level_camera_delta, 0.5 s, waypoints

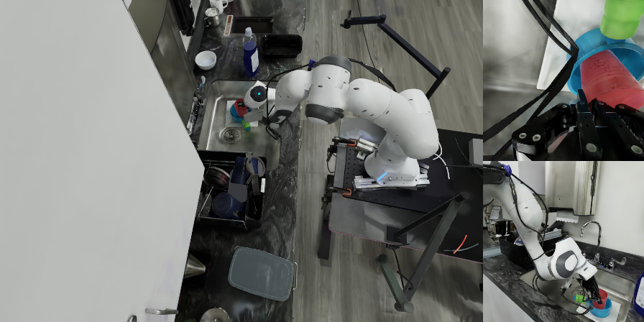R -89 1230 976, -20 83 52, -97 -9 -23, 7. Camera 1324, -9 88 46, 100 10 0

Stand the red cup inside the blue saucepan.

R497510501499499500493
